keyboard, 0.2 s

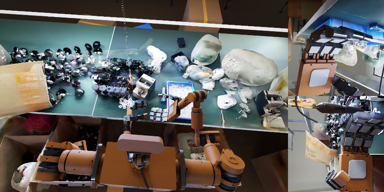R 125 1061 590, -86 -37 35, 50 -54 67, 114, tips -130 -32 146, -229 -163 107, -204 -195 105, -175 -220 94. L 37 1106 513, 98 -15 -16, 22 76 61, 111, tips -132 43 141, -203 167 113, -179 197 109, -150 222 99. Camera 1269, 2 86 52, 100 -2 0

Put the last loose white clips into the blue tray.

R> d6 r3 w3 e2 x1 L> x1
